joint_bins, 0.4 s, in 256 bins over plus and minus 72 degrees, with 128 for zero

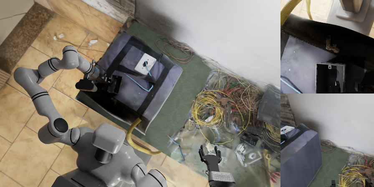R joints -25 80 -21 -102 -70 -103 141, 239 -413 478, 75 33 -57, 40 -92 -1, 62. L joints -46 -54 101 98 75 92 -62, 312 190 401, 7 -34 -94, -27 90 -35, 37. Camera 124 -112 1520, 19 11 -98, 46 -89 -1

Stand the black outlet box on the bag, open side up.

128 128 128 128 128 128 128 255 84 113 154 112 138 151 107 148
